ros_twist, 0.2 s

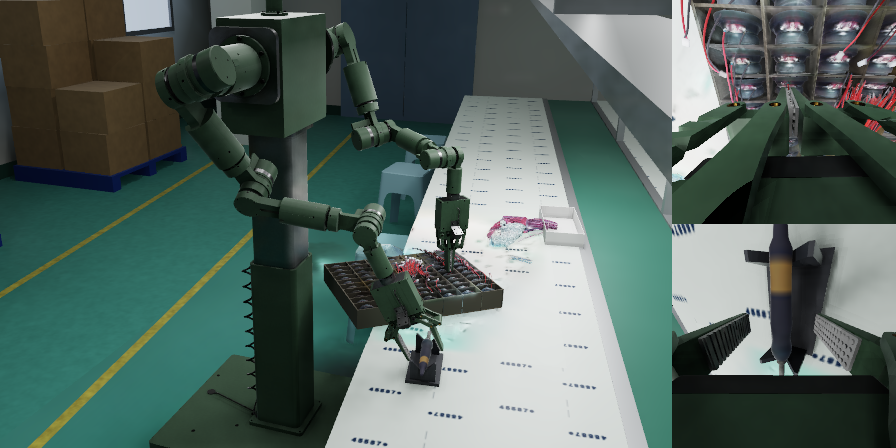R 539 -247 44, 40 18 -90, -90 -12 -42, 77. L 505 220 75, 0 0 -100, -78 -62 0, 1. Base. Camera 825 -1670 898, -32 88 -34, 94 34 0

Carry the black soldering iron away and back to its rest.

right_twist: {linear: {x: 0.000, y: 0.000, z: 0.000}, angular: {x: 0.00, y: 0.00, z: 0.00}}
right_gripper: {position: 0.032}
left_twist: {linear: {x: 0.000, y: 0.000, z: 0.000}, angular: {x: 0.00, y: 0.00, z: 0.00}}
left_gripper: {position: 0.000}
cmd_vel: {linear: {x: 0.000, y: 0.000}, angular: {z: 0.00}}
